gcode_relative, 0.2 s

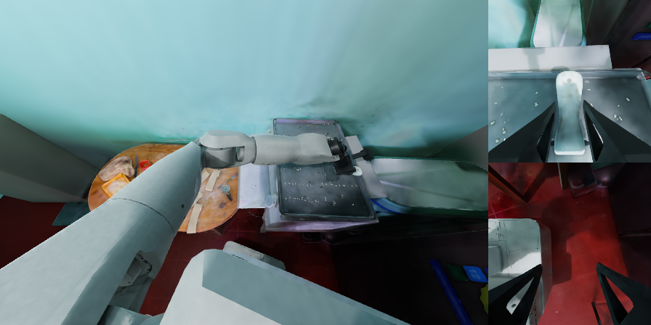R 45 -382 -235, 35 0 -94, -1 -100 0, 89. L 613 -269 319, 19 -68 -71, -96 -28 0, 44. Base. Head 18 58. Camera 141 73 922, 50 18 -85, 33 -94 -1

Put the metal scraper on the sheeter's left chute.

T1 G91 G1 X0.0 Y0.0 Z0.0 A0.0 B0.0 C0.0 S89.0
T2 G91 G1 X-3.7 Y9.7 Z9.5 A-0.5 B-0.2 C1.2 S32.9
M100 (base) 0.4 -0.2 0.0
